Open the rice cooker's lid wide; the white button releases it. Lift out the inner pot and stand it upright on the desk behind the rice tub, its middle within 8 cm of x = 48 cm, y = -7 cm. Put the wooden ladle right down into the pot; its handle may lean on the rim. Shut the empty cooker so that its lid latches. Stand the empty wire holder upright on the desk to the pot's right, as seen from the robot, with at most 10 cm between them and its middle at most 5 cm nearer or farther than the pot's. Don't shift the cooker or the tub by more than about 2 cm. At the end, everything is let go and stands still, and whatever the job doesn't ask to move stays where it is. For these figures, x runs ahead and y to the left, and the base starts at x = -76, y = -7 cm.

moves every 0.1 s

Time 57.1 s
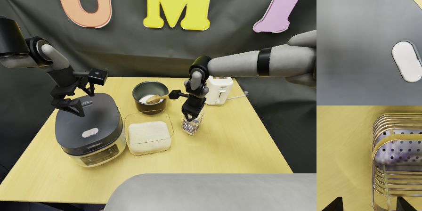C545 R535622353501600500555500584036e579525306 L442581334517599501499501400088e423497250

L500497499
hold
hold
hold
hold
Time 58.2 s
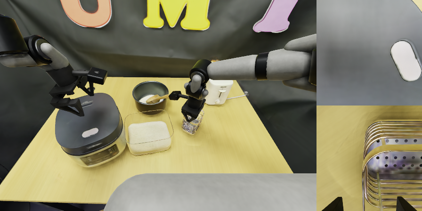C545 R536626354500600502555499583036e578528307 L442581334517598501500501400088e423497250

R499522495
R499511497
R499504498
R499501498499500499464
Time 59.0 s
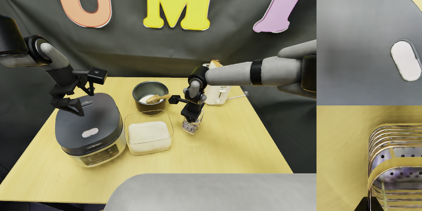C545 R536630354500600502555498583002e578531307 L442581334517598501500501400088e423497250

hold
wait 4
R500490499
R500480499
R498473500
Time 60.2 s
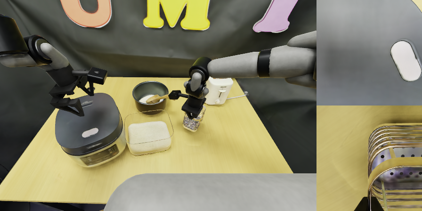C545 R535622353501600501554498584002e579526306 L442581334517598501500501400088e423497250

R498496501
R498496501
R498496501
R498496502
R499496502
R499498501
hold
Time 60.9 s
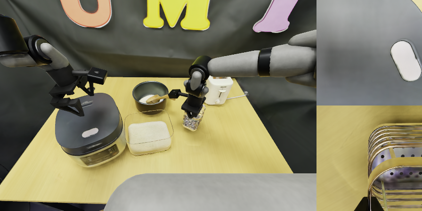C545 R535621354501600502554498584002e578525306 L442581334517598501500501400088e423497250

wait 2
R501500515499495500498
R501500530499490500498
R505498536503490499498
R499498532502489500498
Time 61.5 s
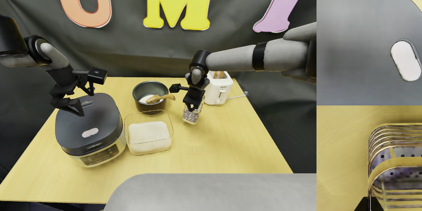C545 R536620364499600500546500589002e574524308 L442581334517598501500501400088e423497250

R501502532500488499498
R503501532501489498498
R502499532501489499498
R500500534501488499498
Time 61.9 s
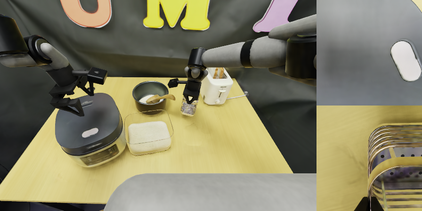C545 R537620375499600500533500594002e567524309 L442581334517598501500501400088e423497250

R501501531501489499498
R500506529500489499498
R499509531499487500498
R498517520500492500498
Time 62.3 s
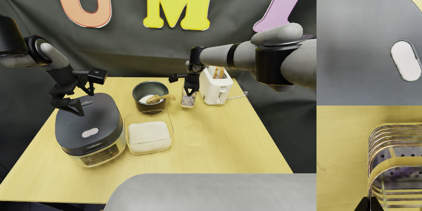C545 R539621390500600501517499599002e556530312 L442581334517598501500501400088e423497250

R496525505e484521503
R496522500
R497517499
R501511501
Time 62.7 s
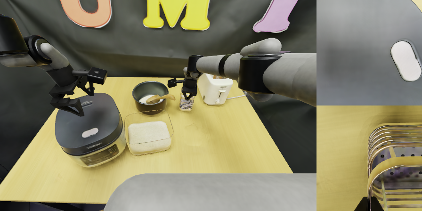C545 R538629390500600500516500599002e551536313 L442581334517598501500501400088e423497250

R500509501
R499507500
R499503500
R500502500500499499534
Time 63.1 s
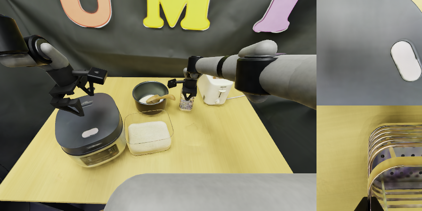C545 R538630391500600501516500599002e550537313 L442581334517598501500501400088e423497250

R500502500500499499534
R499502500500499500525
R500503499500499500506
R501502499
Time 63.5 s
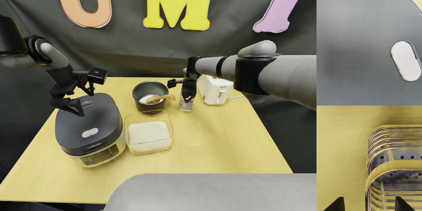C545 R538630391500600501515499599034e549537313 L442581334517598501500501400088e423497250

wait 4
R501488500
R501475500
R500465502
R506462503
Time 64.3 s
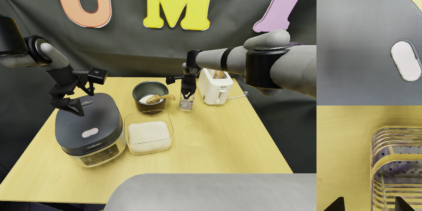C545 R536622390500600501513499599034e554531312 L442581334517598501500501400088e423497250

R508465493500501502515
R507465485500500504515
R514463479502501505529
R519462476503502505522e550466480
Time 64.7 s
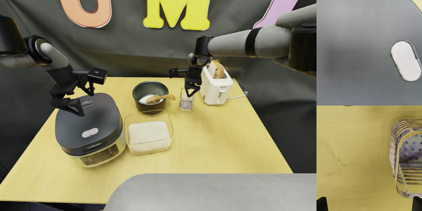C545 R537609382494600500512501599062e567519308 L442581334517598501500501400088e423497250

R521463473502502506532e548468475
R519463473503502507522
R512475486503501504512
R506489498
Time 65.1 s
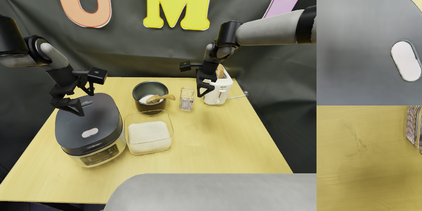C545 R544598374487599503515499599088e582509299 L442581334517598501500501400088e423497250

R500499502
R498500501
R497500500
R497499500
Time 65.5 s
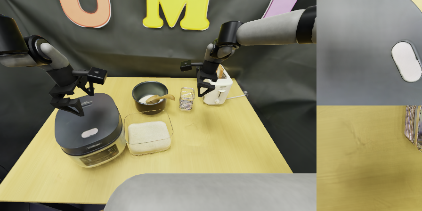C545 R544598374487599503514499599088e582509299 L442581334517598501500501400088e423497250

hold
hold
hold
hold
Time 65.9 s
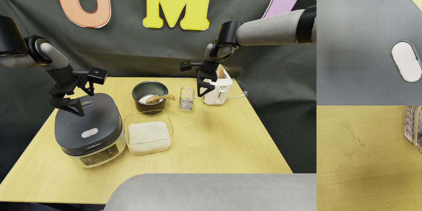C545 R544598374487599503514499599088e581509299 L442581334517598501500501400088e423497250

hold
hold
hold
hold
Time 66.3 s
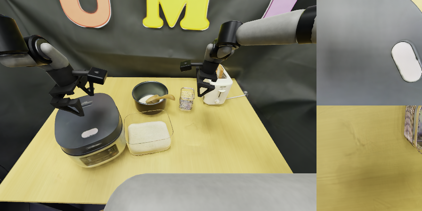C545 R544598374487599503514499599088e581509299 L442581334517598501500501400088e423497250

hold
hold
hold
hold
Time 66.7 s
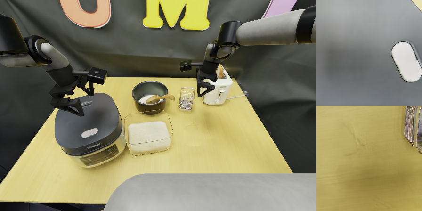C545 R544598374487599503514499599088e581509299 L442581334517598501500501400088e423497250

done
